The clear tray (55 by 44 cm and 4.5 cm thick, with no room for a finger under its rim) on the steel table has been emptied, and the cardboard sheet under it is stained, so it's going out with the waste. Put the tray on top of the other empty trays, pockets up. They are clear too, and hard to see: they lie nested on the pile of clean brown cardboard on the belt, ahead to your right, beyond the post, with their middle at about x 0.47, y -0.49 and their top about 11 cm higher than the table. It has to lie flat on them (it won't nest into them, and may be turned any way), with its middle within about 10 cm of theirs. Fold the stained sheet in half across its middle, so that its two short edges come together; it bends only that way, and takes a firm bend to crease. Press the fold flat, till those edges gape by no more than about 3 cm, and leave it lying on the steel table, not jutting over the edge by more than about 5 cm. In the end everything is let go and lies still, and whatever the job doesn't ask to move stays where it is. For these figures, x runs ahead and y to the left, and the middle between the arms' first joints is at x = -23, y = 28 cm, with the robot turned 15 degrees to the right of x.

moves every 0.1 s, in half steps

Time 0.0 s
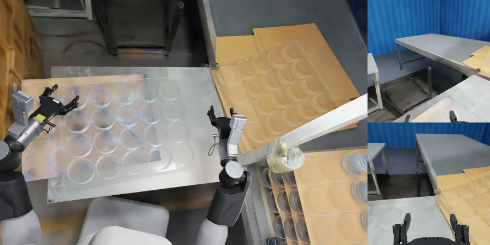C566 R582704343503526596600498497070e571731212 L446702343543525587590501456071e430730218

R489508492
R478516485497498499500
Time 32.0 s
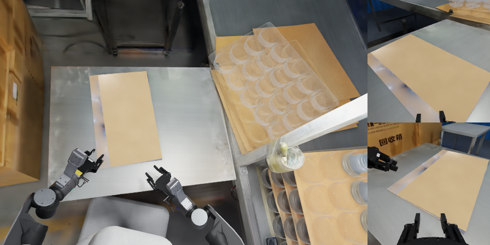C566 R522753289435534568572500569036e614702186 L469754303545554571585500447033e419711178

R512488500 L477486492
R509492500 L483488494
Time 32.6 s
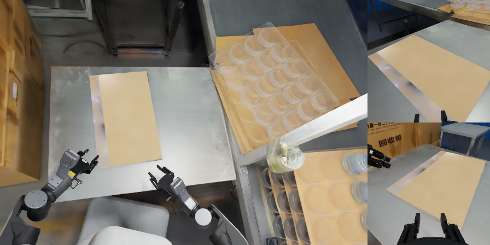C566 R524750289435534568572500569036e616699186 L465752302545554571585500447039e417708176

R504494500 L488492495
R504496500 L491492496
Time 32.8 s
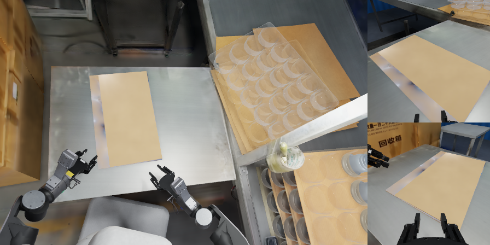C566 R525750289435534568572500569036e616698186 L463751302545554571585500447039e417707175

L495496496
hold
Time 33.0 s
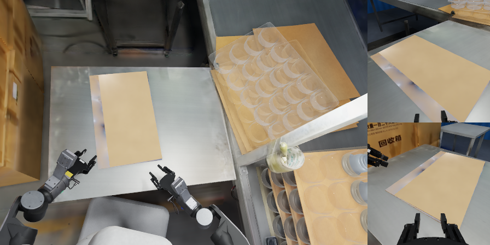C566 R525750289435534568572500569036e616698186 L463751301545554571585500447039e417707175

hold
hold
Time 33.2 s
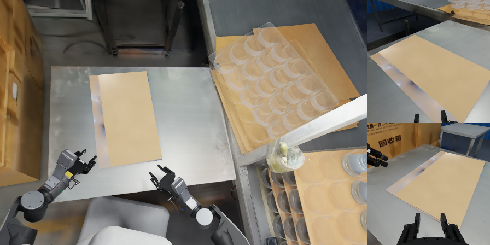C566 R525750289435534568572500569036e616698186 L463751301545554571585500447039e417707175

hold
hold
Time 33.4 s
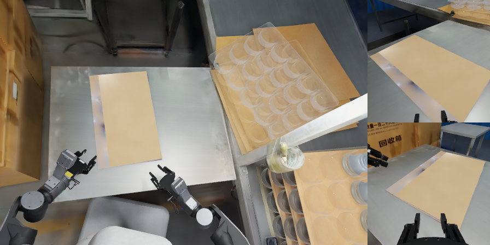C566 R525750289435534568572500569036e616698186 L463751301545554571585500447039e417707175

hold
hold
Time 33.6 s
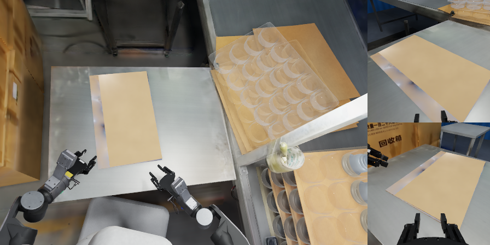C566 R525750289435534568572500569036e616698186 L463751301545554571585500447039e417707175

hold
hold
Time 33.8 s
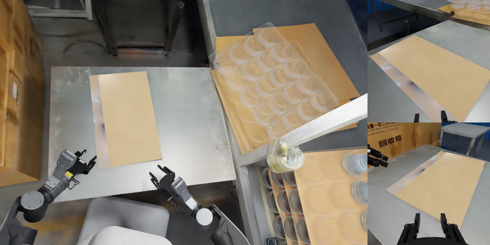C566 R525750289435534568572500569036e616698186 L463751301545554571585500447039e417707175

hold
hold
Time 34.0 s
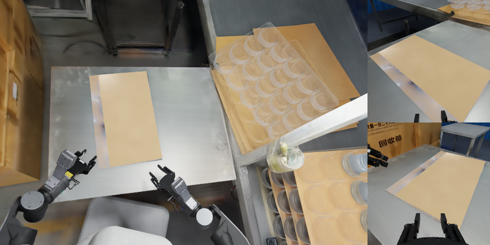C566 R525750289435534568572500569036e616698186 L463751301545554571585500447039e417707175

hold
hold
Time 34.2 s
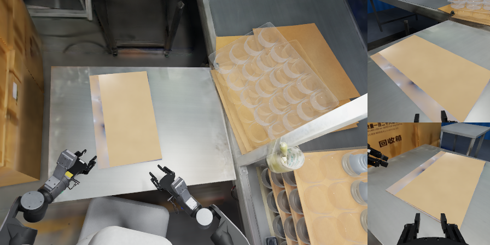C566 R525750289435534568572500569036e616698186 L463751301545554571585500447039e417707175

done
